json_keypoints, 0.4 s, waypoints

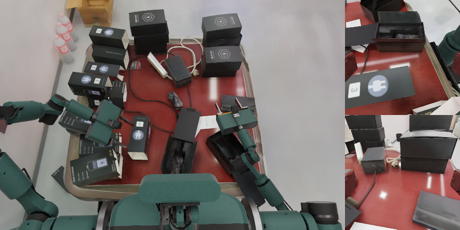R 537 -237 163, 95 24 -19, 24 -97 -3, 86. L 359 186 247, -20 -74 -64, -96 27 0, 86. Camera -38 11 1183, 46 0 -89, -2 -100 -1
{"right": {"points": [422.8, -266.1, 185.7, 524.0, -185.4, 164.5, 549.7, -288.2, 160.9]}, "left": {"points": [383.7, 275.2, 324.1, 308.5, 200.4, 247.1, 410.3, 172.3, 247.3]}}

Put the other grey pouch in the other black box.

{"right": {"points": [487.6, -163.2, 157.9, 571.0, -70.5, 117.3, 606.9, -169.3, 103.6]}, "left": {"points": [383.8, 275.1, 324.2, 308.5, 200.3, 247.1, 410.5, 172.2, 247.4]}}
